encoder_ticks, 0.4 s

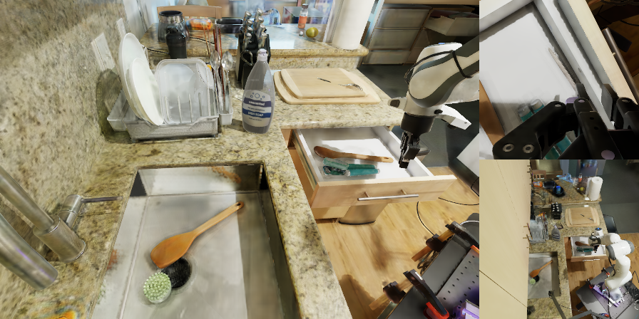R joints -8 14 -13 -136 4 134 -56, 404 -162 162, -25 9 -96, -47 86 20, 22. Camera 275 599 670, 59 -44 -68, -58 -82 3
1955,2206,1901,504,2094,3570,1415,22

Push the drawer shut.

2044,2029,1910,263,2107,3669,1971,22
